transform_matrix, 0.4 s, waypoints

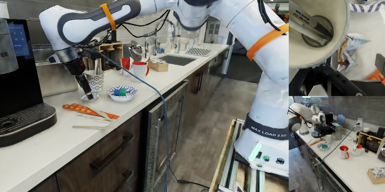R 653 193 35, -15 -27 -95, -89 46 1, 74. Camera 87 641 336, 48 -78 -40, -84 -54 5
matrix: -0.432 -0.889 -0.149 0.653 -0.848 0.457 -0.270 0.193 0.308 0.010 -0.951 0.035; gripper: 0.074

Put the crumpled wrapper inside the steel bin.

matrix: -0.423 -0.897 -0.130 0.656 -0.859 0.442 -0.256 0.192 0.287 0.003 -0.958 0.017; gripper: 0.070
